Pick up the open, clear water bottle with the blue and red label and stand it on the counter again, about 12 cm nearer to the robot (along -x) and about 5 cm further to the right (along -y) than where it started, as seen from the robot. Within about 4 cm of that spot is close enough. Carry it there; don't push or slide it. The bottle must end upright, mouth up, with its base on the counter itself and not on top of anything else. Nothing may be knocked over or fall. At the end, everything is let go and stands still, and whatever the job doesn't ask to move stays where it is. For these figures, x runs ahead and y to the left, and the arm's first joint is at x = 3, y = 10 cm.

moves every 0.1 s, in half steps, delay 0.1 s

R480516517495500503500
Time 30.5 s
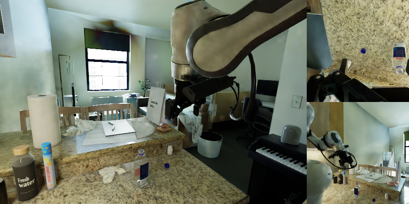C511 R532544376513593536414529458089e608452275

R460532531491500503500
R460530531491500503500
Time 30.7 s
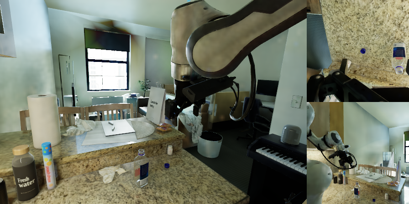C511 R531545377513593535414528457089e608452275

R448538542486500504500
R438542549486498504500
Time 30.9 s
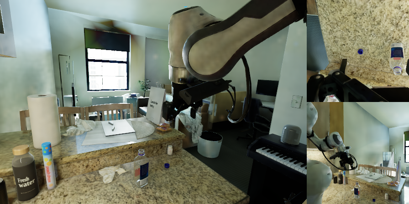C511 R529548379512594533414526457089e605450280

R432544554486498504500
R428550559484498503500
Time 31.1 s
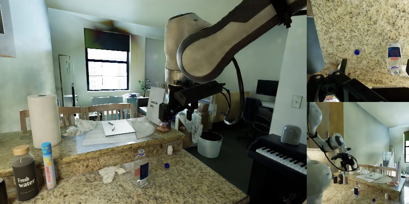C511 R526551381510595530414524456089e601448285

R425554564484498505500
R425552562484498505500
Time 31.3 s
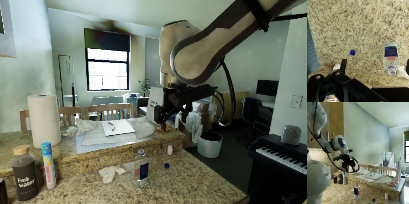C511 R522554384509596527414521454089e597446293

R425554562484498505500
R423556563484498505500
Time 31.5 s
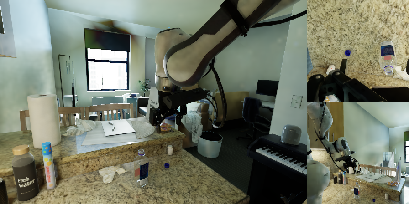C511 R517558388508597523413518453089e593445301

R426552560484498505500
R425556562484498505500
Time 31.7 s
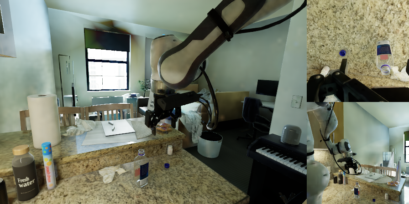C511 R514561391507598520414516452089e590445308

R425558564484500505500
R430556561485500506500
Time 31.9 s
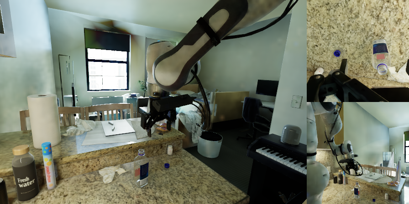C511 R509566395506599515414512451089e586446318

R431558562485500506500
R438556560487500506500
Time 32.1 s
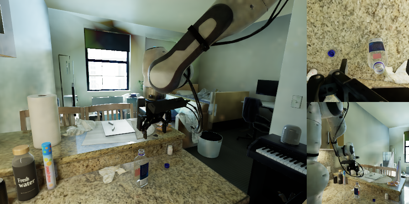C511 R505569397505599512414510450089e584447325

R446552556490500505500
R454544550490500505500
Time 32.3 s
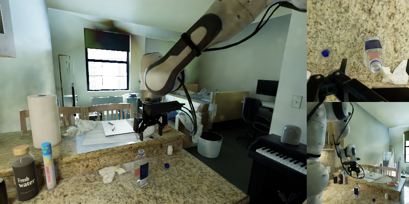C511 R501575401503600507414506450089e581450334

R466530539495500503500
R472522535495498503500
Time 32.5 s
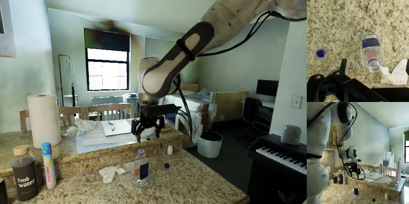C511 R498578403502600504413504450089e579453339

R479518533
R482516530
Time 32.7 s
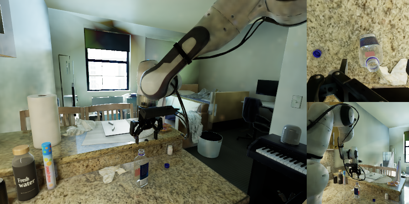C511 R497580404501600503413502450089e578454342

R486514529497498501500
R487514527
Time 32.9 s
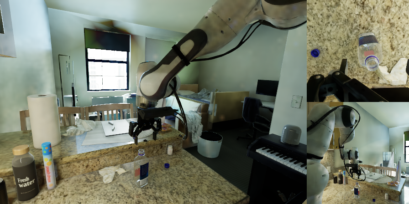C511 R495582406501600502413501450089e577456344

R490510524
R490510524497496501500
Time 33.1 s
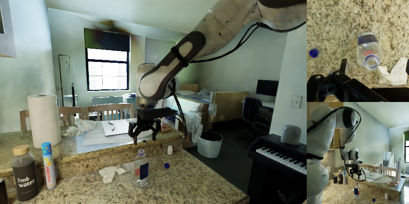C511 R495583406500600501413501451089e577456345

R490510524
R493508523
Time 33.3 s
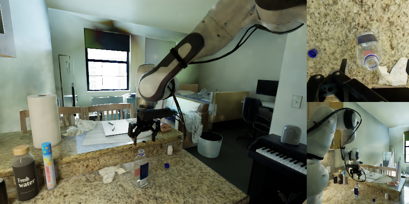C511 R494584407500600500413500451089e577457347

R494506519
R496502518
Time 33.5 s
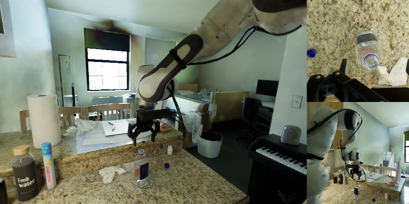C511 R494585408500600499413500450089e576458348

R497498516
R497496516
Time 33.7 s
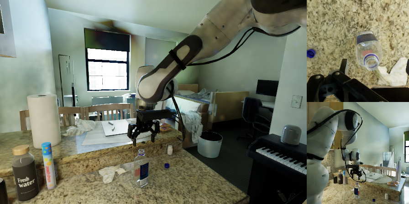C511 R493585408500600499413499450089e576458348

R499496516
R500498513
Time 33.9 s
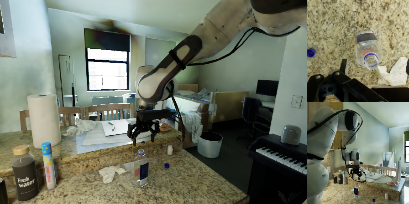C511 R493585408500600499413499450089e576458349

R501500509
hold
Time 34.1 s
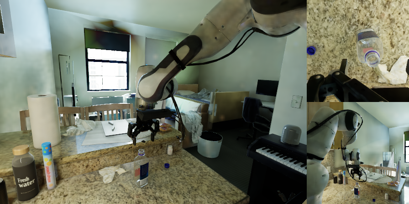C511 R493585410499600500414499449089e576459349

hold
hold
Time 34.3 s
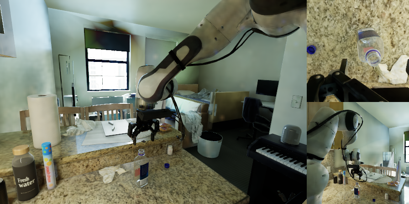C511 R493585410499600500414499449089e576459349

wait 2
R494520504
R488536511
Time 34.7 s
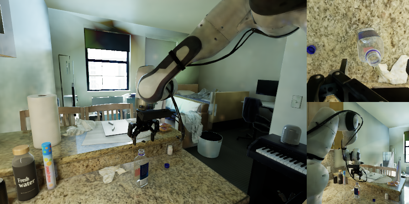C511 R493585410499600500414500449089e576459350

R484548516
R479550518
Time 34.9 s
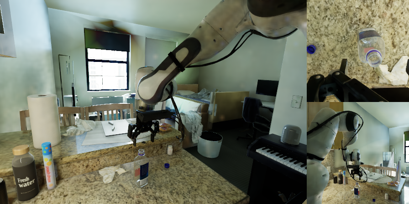C511 R493586411500600500414500448089e575460350

R480540517
R481534513
